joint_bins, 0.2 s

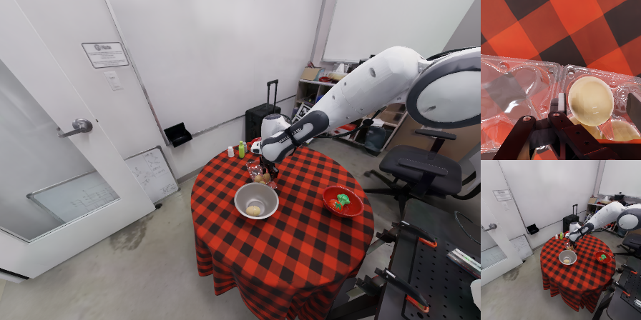R joints -5 62 1 -79 -3 141 -75, 710 -48 48, 0 0 -100, -96 29 0, 62. Camera 364 440 643, 59 -51 -63, -68 -73 -5

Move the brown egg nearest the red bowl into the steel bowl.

128 128 128 128 128 128 128 178
